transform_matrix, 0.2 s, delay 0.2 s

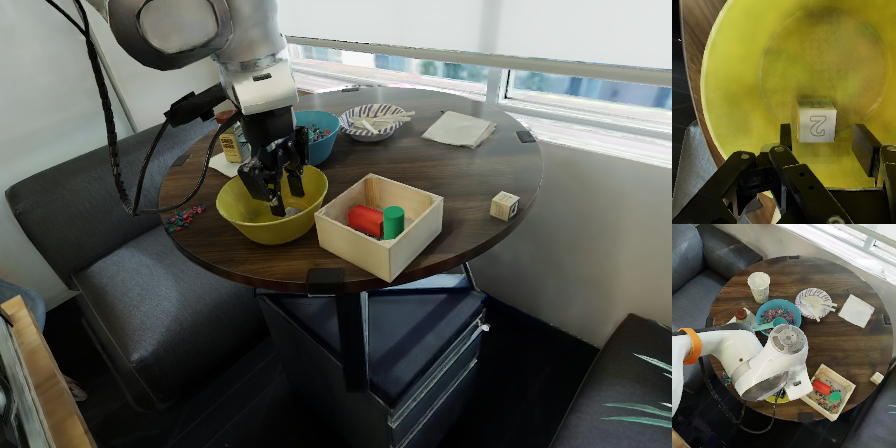R 499 -142 61, 0 0 -100, 95 30 0, 50. Camera 230 -574 386, 51 61 -61, 71 -70 -12
matrix: -0.304 0.953 0.003 0.499 0.953 0.304 -0.004 -0.142 -0.005 0.002 -1.000 0.061; gripper: 0.050

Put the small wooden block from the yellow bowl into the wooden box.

matrix: -0.347 0.938 -0.004 0.499 0.938 0.347 0.003 -0.141 0.004 -0.002 -1.000 0.051; gripper: 0.042
